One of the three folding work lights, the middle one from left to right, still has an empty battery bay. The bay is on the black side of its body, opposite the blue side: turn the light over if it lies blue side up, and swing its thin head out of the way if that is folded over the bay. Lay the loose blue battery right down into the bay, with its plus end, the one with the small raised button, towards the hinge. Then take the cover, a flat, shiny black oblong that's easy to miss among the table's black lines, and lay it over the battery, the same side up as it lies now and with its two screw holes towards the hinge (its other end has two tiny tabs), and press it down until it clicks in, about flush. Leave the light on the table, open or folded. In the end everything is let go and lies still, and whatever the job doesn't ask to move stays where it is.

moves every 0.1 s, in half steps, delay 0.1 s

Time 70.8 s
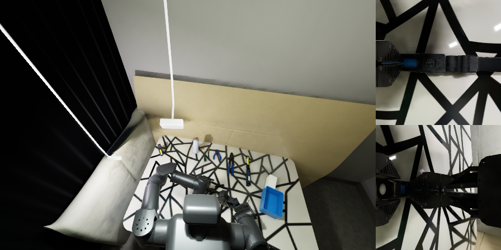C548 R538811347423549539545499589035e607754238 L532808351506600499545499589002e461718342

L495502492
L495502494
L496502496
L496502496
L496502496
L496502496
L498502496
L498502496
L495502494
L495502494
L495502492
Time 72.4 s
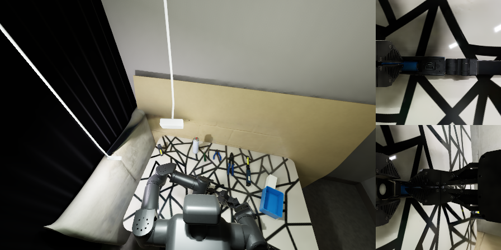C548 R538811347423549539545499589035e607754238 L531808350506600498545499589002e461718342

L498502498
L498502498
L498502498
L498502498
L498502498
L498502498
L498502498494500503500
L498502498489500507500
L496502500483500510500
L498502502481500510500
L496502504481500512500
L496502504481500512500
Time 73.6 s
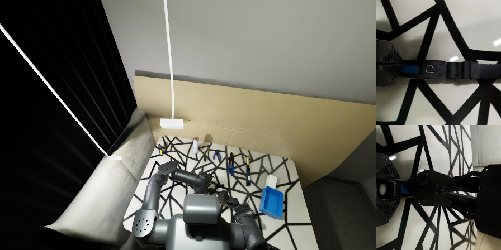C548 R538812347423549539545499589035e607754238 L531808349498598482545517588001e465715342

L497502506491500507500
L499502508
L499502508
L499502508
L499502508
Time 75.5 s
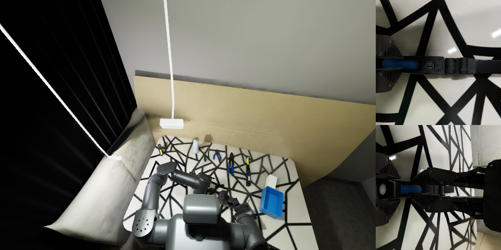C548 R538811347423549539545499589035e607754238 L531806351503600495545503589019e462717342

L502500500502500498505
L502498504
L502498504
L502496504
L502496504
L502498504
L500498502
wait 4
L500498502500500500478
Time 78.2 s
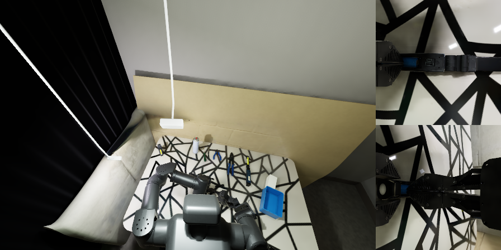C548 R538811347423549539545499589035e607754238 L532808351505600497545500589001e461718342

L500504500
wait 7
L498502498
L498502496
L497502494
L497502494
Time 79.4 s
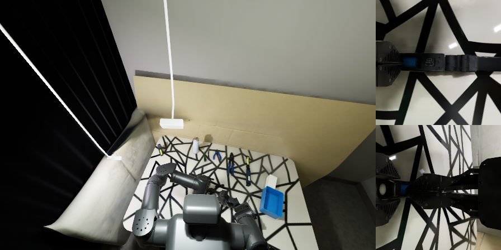C548 R538811347423549539545499589035e607754238 L532808351505600498545500589001e461719341

L497502492
L495502492
L495502490
L495502492
L495502492e498492502
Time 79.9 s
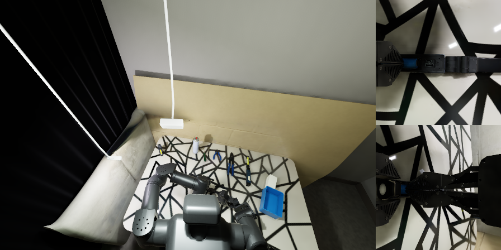C548 R538811347423549539545499589035e607754238 L531808350505600497545500589001e461719341

L496500496
L496498498
L498498498500500500505
L498498498500500500505
L498498498
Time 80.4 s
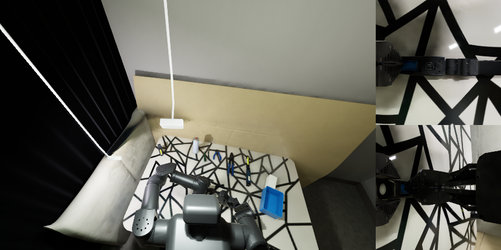C548 R538811347422549539545499589035e607754238 L531808350505600498545500589001e461718342

L498498498
hold
L498492500
L500488502
L503488506502500500513
L507488511502500500513
L507492511502502498524
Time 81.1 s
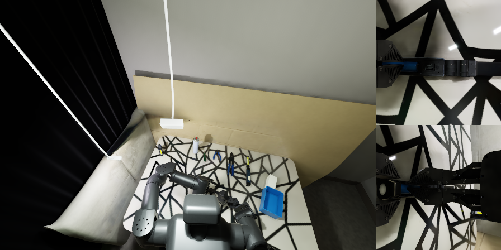C548 R538811347422549539545499589035e607754238 L530807350505600497545501589007e460718342

L507496511502500498518
L503498510502500500512
L505498506502500500505
L504498504
L504498504
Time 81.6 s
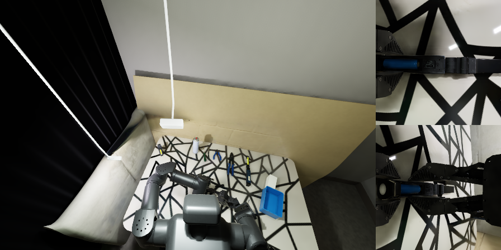C548 R538811347422549539545499589035e607754238 L531807350505600497545501589027e461717342

L505498506
L502498504
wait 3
R500502500500500498518
R500502500500500498518
R498496502500500500515
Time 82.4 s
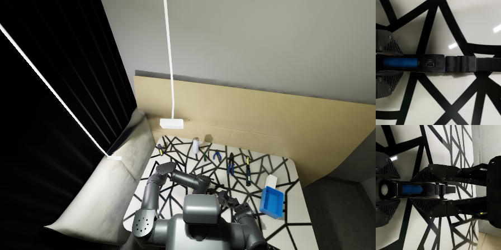C548 R538813346423550539545500589042e607754238 L531806351505600498545500589028e461717342

R501490506502500502506
R501492506
R500496504
hold
hold
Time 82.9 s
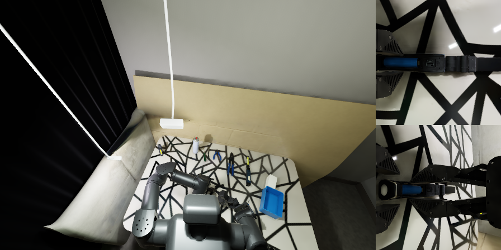C548 R538812346423550539545500589052e607753238 L531806351505600498545500589028e461717342

R515488494 L500482500
R531478487 L498464500
R545476489501496488500 L488456503500488496500
R548474493500494478500 L478460502501478494500
R548472513500488460500 L464474498501464490500
R545478523501482448500 L457484492501456488500
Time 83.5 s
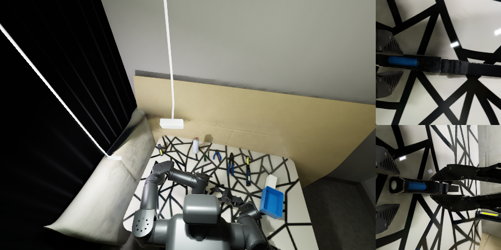C548 R549808345430563535541495591052e615748240 L527798351509600500531497595028e456715343

R540474536505476451493 L450484503503446488500
R538482536506474457493 L443482508503436486500e435496497
R544490540510472463491 L429480509500426482500e406510486
R544492540513470469494 L422478506498418480500e379506478
R546498533500472460494 L414480505494414479500e360502466
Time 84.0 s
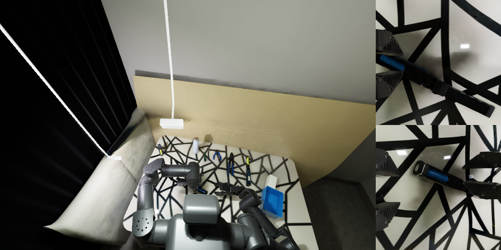C548 R559804353449582527516479596044e627743257 L519796351518598505500495600028e445715341

R541496530489476449500 L410482509494412479500e352504453
R532486533484476445500 L414490507492426481500e365512440
R525486532480476446500 L435498493490444481500
R519492530483480455500 L445496492490448479500
R513498529486484465500 L443494494490446477500
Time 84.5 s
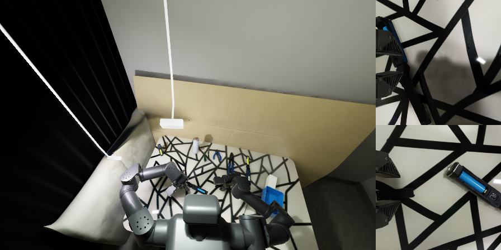C548 R570803359491599504486495599040e629738285 L499792352531594516436508577028e412716327

R508516517492490481500 L443494494488448477500
R501528512497494492500e497488528 L447496493488450477500
R502522502e506482515 L457502496488460481500
R504506500 L467508493490468485500
L488518499493480491500
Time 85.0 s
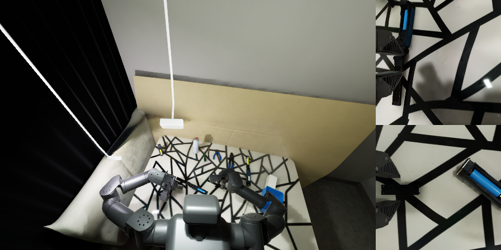C548 R571807361500600500481500598040e626736296 L488791353540589522416526547028e395716311

L502530500496492496500
Re507488507 L506522501
Re507488507 L503510494
L502504496
L502504496
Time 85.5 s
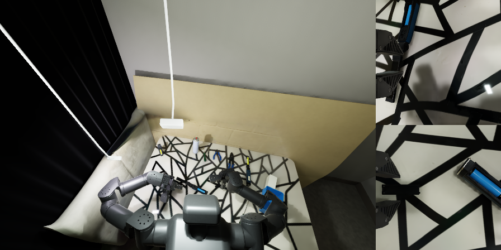C548 R571807361500600500481500598040e627735297 L487794353541588523414530541028e394717308

L502504496
L502504496
hold
hold
hold
hold
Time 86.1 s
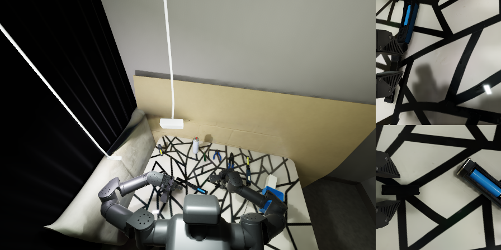C548 R571807361500600500481500598040e627735297 L487795353541588522414530541028e394717308

R500518502502502500494
R500534502502502500494
R500540496498500500494
R500534498
R500526498
R500520496
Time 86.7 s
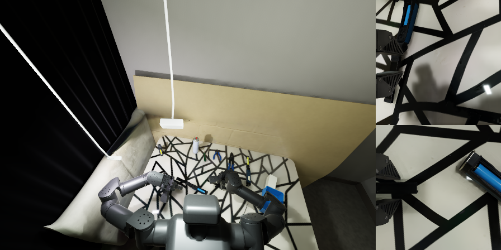C548 R571814362500600501482499598034e626736296 L487795353541588522414530541028e394717308

R498512496500500500494e501494506
R498506498500500500494e503494506
R502500500500500498489
R502500500500500498489
R500500500500500500489
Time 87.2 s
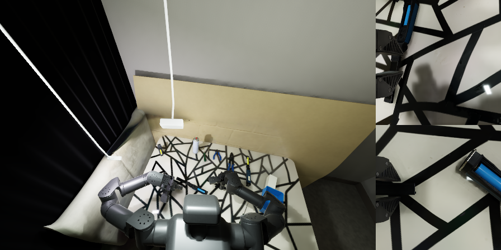C548 R571816362500600501482499598025e626736297 L487795353541588522414530541028e394717308

R500500500500500500489
R500500500500500500489
R500500498500500500494
R500500500500500500494
R500502500500500500494
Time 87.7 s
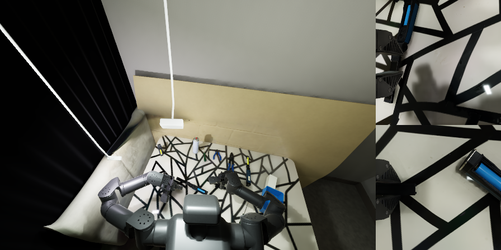C548 R571815362500600501482499598021e626736297 L487795353541588522414530541028e394717308

R500500500500500500504
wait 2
R500480500
R500460500
R491452513504484502500
R482456522508468503500
R475468529515454507500
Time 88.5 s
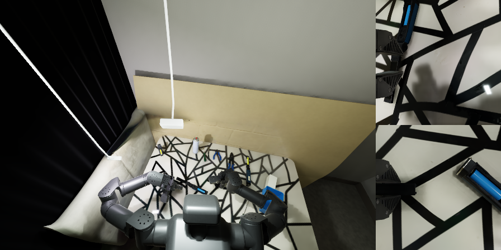C548 R569808362499600502471498596021e628733297 L487795353541588522414530541028e394717308

R470476535521444508500
R469484527521438504500
R466488524520436500500
R466490518514436497500
R465488514509436491500
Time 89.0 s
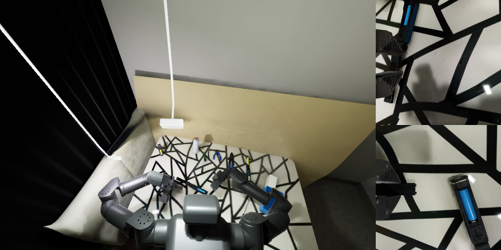C548 R560805368491599514428484568021e630728299 L487795353541588522414530541028e394717308

R461486512509434489500
R459486508507432489500
R460486506507434489500
R460486506509434489500
R460486500509434489500
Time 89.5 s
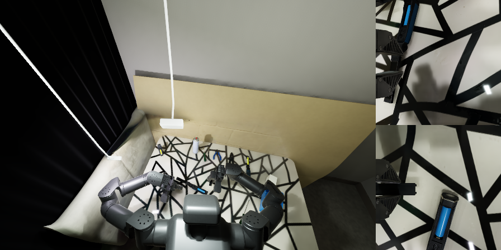C548 R549803368491599515401490506021e622727311 L487795353541588522414530541028e394717308

R457486496509434489500
R457486490507434489500e450498545
R456486484507434489500e446500544
R456486479499436488500
R457486470492438485500
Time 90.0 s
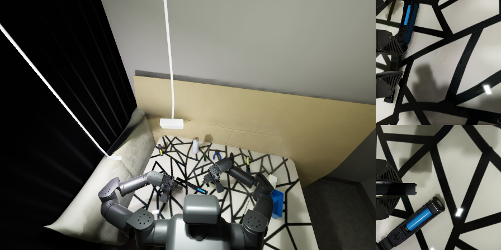C548 R540801364492599514411500454021e610725322 L487795353541588522414530541028e394717308

R460488466486440481500
R464490460480442480500
R468496465484450484500
R473502471489456489500
R484516480493472495500e460470520
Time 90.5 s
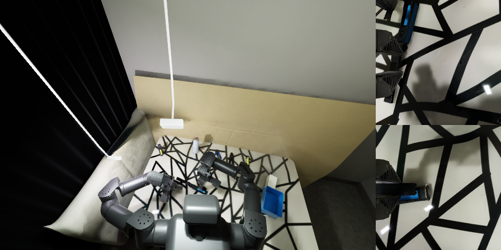C548 R530800352503600496448498414021e589718335 L487795353541588522414530541028e394717308

R494522497500484498500
R500516500502494500500
R500504498
R500498500
hold
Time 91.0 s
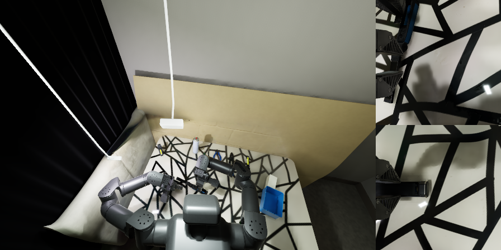C548 R529803351504600497454499411021e585716337 L487795353541588522414530541028e394717308

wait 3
R500510500
R500522500
R498524496
R497520494e496492504
R498514496e499480508
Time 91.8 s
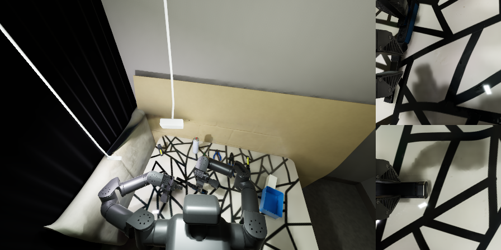C548 R529807351504600496454498411021e584718337 L487795353541588522414530541028e394717308

R504508504
R504506504
R502504502
R502504500500500498514
R502502502500500498509
